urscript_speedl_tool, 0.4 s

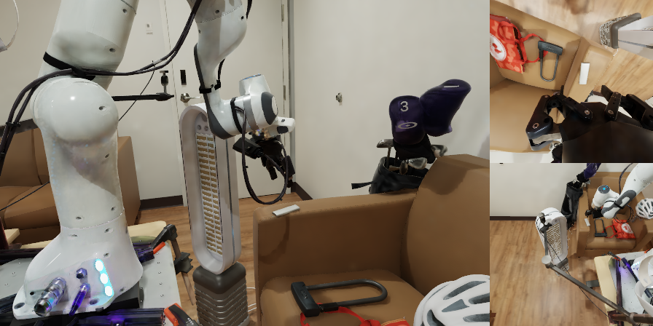R 99 362 979, 25 96 11, -45 2 89, 88. Camera 485, -2 28 96, 100 5 0

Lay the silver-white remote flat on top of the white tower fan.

speedl(in_tool([0.000, 0.025, 0.065, 0.00, 0.00, 0.00]), a=5)
rq_move(0)
